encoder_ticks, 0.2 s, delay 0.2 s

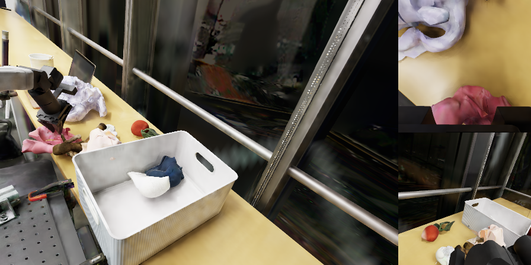R joints 51 147 134 -48 3 6, 360 446 44, 34 35 -88, 71 -70 -1, 25. Camera 281 -387 560, 62 62 -49, 77 -60 22
2633,3724,3569,1505,2078,2112,25

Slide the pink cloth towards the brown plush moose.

2625,3733,3567,1528,2077,2109,25
